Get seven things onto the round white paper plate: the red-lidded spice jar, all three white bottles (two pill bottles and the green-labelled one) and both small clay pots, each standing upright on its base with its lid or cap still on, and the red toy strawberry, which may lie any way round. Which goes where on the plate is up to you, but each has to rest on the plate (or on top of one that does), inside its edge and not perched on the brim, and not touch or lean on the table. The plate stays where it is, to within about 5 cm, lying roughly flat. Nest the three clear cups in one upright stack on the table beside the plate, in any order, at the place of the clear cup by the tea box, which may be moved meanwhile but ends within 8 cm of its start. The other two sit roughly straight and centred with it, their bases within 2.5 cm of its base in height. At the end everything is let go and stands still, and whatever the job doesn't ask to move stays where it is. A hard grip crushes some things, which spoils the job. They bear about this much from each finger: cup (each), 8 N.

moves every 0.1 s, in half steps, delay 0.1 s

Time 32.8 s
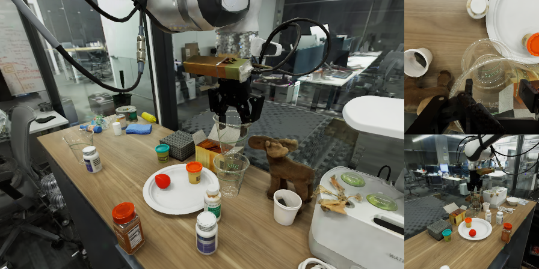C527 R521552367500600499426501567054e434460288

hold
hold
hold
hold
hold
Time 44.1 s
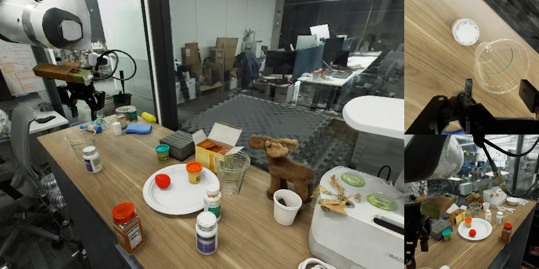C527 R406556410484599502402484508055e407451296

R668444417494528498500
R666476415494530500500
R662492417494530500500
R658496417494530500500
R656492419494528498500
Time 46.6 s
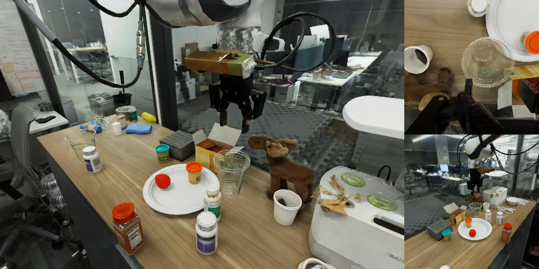C527 R522550367500600500425500566055e434459288

hold
hold
hold
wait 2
R490490502
R480482506500496500500
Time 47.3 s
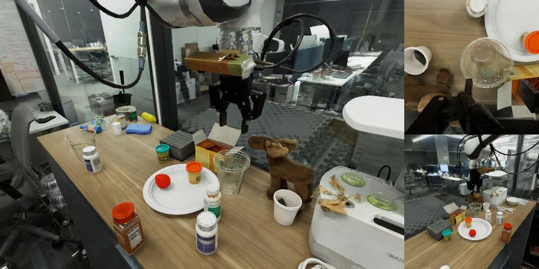C527 R522551367500600500426500567055e434459288

R436488520500488500500
R394494532500478500500
R348502539500470500500
R320508543500464500500
R308512541500460498475
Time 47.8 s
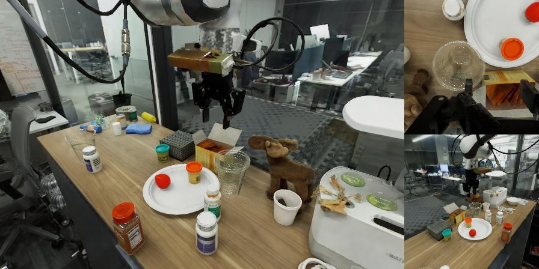C527 R507551375497600500420498560055e430457288

R306514537502460496475
R310516533502460496478
R314518531504460496487
R318518529504460496500
R322518531504458496500
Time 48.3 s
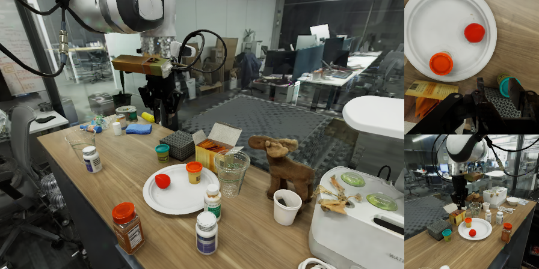C527 R470554388495600499408496539030e418450289

R324518533504458496500
R326518535504460496500
R328518539506460498500
R330518541506460498500
R332520543506460498500
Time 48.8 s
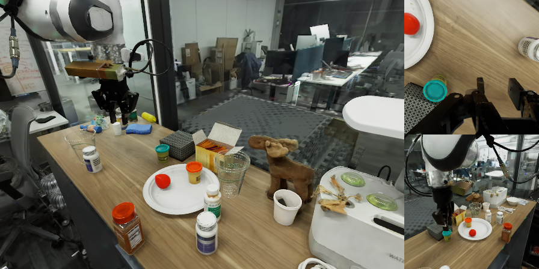C527 R435558398494600498401495515030e410449291

R332522547506460498500
R342542549506464498500
R352562549504466500500
R396564542504476500500
R436558534504484500500
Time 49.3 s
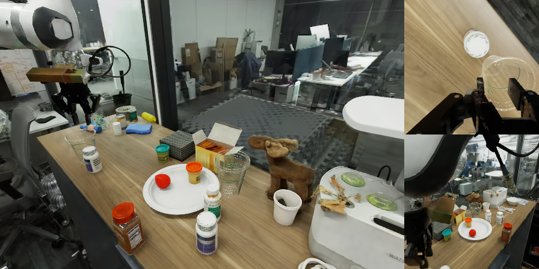C527 R402562406495600498401494491030e404450296

R476538524504492500500
R498520518
R504508514
R504502510
R504502508
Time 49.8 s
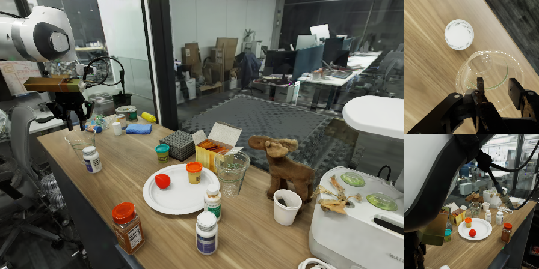C527 R396568409494600497401494487030e404453301

R502504504
R502504504
R502504502
R502506498
R500504496
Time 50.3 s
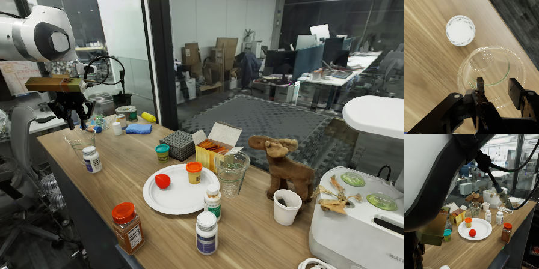C527 R396568410494600499401494486030e404453301

R500502496
R500500496
hold
hold
hold
